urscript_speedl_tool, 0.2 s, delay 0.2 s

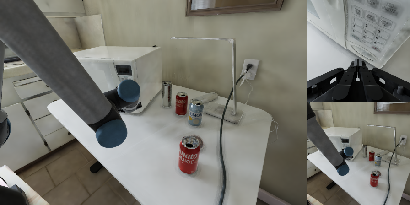R -150 400 620, -20 72 67, 96 0 29, 1. Camera 455, -2 50 87, 100 5 0

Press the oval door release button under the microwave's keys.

speedl(in_tool([0.009, 0.013, 0.010, 0.00, 0.00, 0.00]), a=5)
rq_move(255)
